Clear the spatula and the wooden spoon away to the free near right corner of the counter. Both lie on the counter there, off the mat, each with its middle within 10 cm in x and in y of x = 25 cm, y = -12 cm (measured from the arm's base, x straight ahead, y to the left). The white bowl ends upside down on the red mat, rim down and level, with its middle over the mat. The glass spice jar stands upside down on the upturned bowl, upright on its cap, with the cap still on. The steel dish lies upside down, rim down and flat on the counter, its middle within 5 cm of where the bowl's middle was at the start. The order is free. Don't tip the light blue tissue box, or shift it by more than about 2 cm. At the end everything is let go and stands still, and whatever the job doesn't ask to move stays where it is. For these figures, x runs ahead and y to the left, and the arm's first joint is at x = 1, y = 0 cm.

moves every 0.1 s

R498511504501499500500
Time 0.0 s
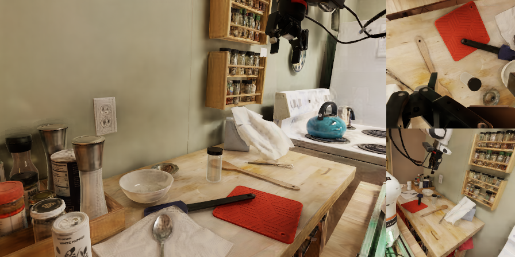C514 R565494415488596474415476453088e664426354

R496523507503497500500
R493536511504495499500
R492546514506494499500
R492550515506493498500
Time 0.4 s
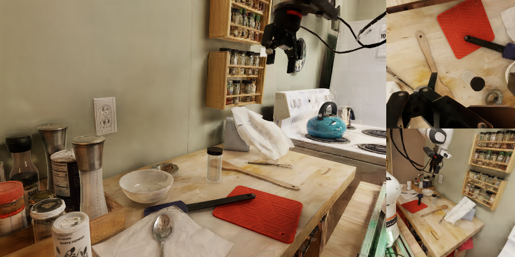C514 R564502417489596475416478450088e661425356

R492551516507492498494
R492550516507492498494
R492550517507492499500
R494535512506494499500
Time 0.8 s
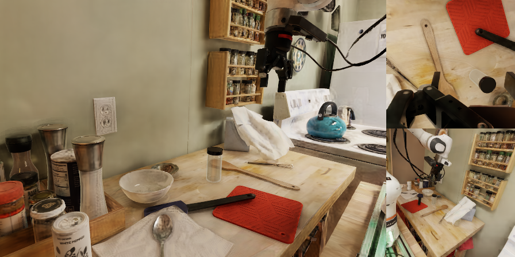C514 R561515421492597479419481445082e657423359

R494535512506494499486
R493537514506493499486
R492543515507492499489
R495534512505493499500
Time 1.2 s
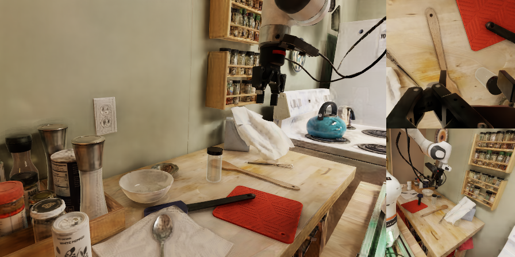C514 R559527425494598483422485440068e651422364

R494537512505493498486
R493538514506493498486
R492543516506492498488
R494534511505494499500
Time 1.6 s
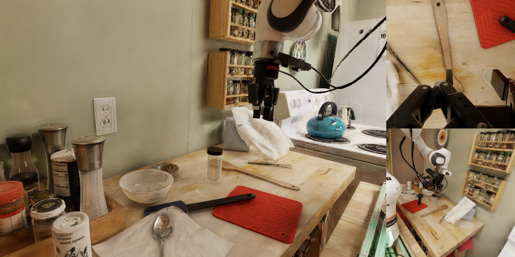C514 R557537429496599487425489435054e644420369

R493536512505494499494
R492538514505493499494
R491543516506492498500
R494534512505493498500
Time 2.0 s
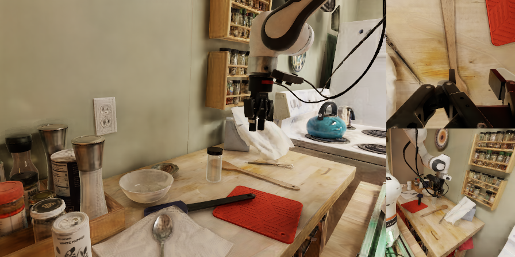C514 R555548432498600491428492431048e637420376

R494535511504494498500
R494532511504494499500
R493530511504494499500
R494528510504494499500
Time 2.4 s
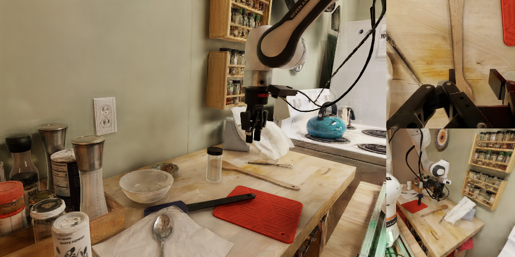C514 R554556434500600493430495428048e631421381

R495523509504495499500
R495519508503496499500
R496515507503497499500
R496512506503497500500
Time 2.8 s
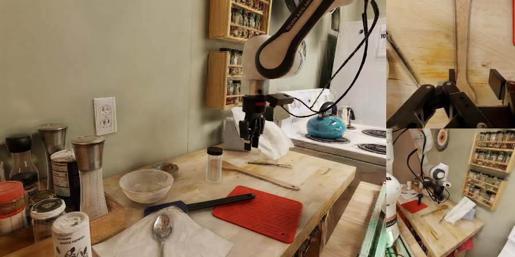C514 R553563435502600495433498425048e626422385

R497511505503498500500
R497510505
R498510504502498500500
R498509504
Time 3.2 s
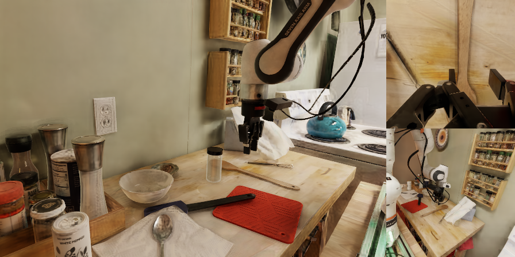C514 R553566436502600496435499424048e623423388

R498506504
R498504504
R498501504
R498500504
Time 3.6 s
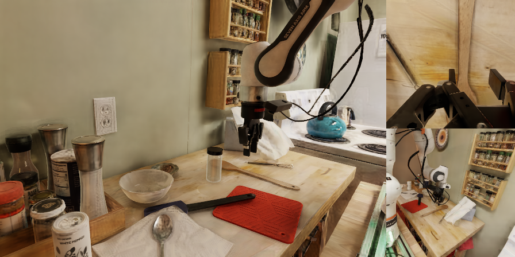C514 R553568436502600496435499424048e622423388

R498500504
R498500504
R499500503
R499500502
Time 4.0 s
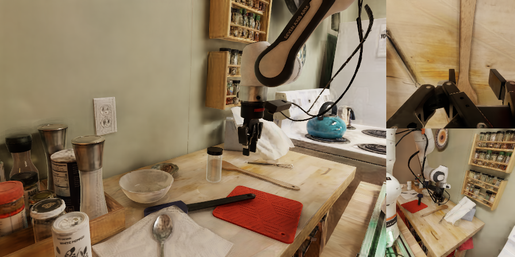C514 R553568437502600498436499423048e622423389

hold
hold
hold
hold
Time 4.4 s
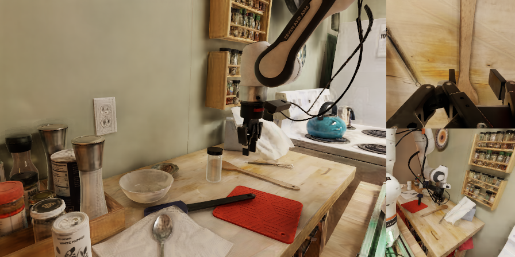C514 R552568437502600498436500423048e622423389

hold
hold
R500509500
R500519500
R500529500
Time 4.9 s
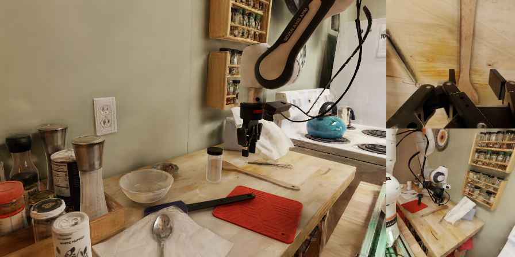C514 R552569437502600498436500423048e621423389

R501533499
R501532499
R501524499500499499500
R501519500
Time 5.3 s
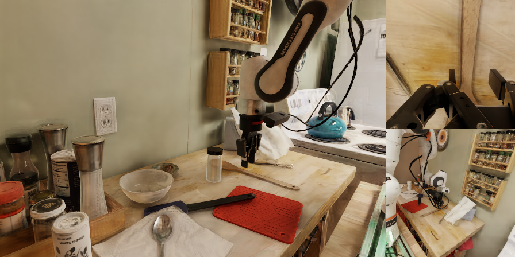C514 R552578437502600498436500423048e615426395

R500515501
R500512502
R500511502
R501511502
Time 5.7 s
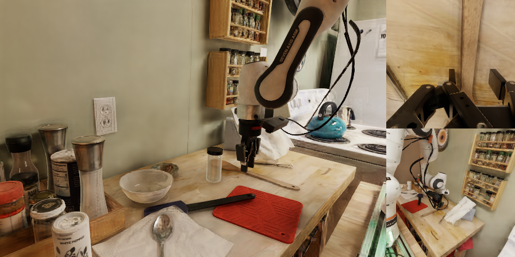C514 R552582436502600498437500423048e612428398

R501508502
R502508503
R502508503
R502507503
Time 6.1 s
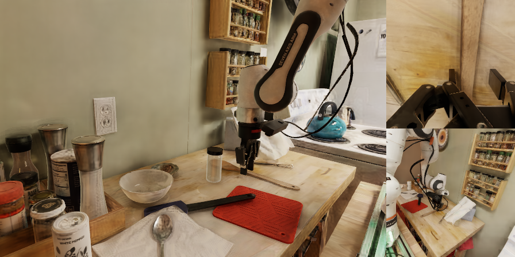C514 R552584436502600498437500423048e611429399

R503505503
R503503504
R503501504
R503500504
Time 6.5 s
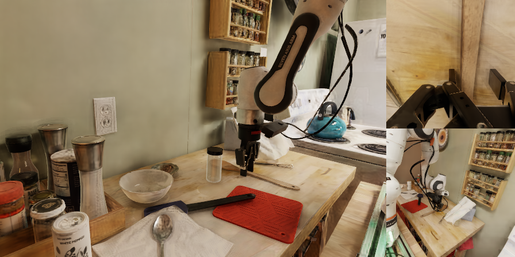C514 R552585436502600498437500423048e610430400

R503500504
R502500503
hold
hold
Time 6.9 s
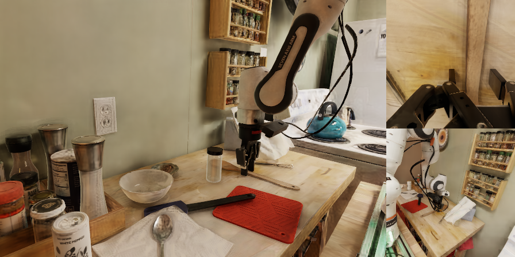C514 R552585437502600498436500423048e610430400

R499500498
hold
hold
hold
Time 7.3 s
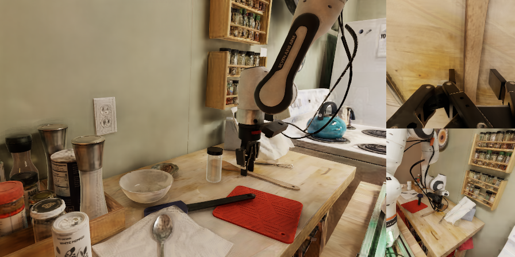C514 R552586437502600498437500423048e610430400

hold
hold
R501500500500500500460
R500500500500500500460
R500499500500500500460
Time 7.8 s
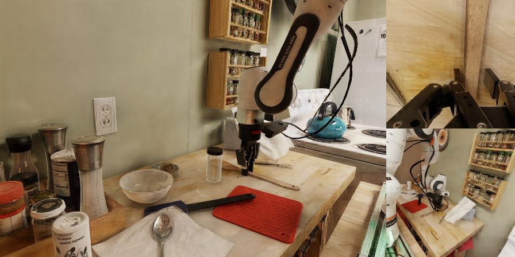C514 R552586437502600498437500423031e610430400

R500499500500500500465
R500500500500500500474
R501500500500500500480
R501500500500500500481
R501500500500500500481
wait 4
R502487499
R502473498
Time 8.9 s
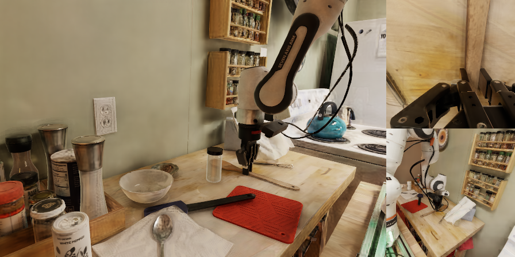C514 R552585437502600498437500423020e610430400

R503461497
R505452495
R506459493
R507471491
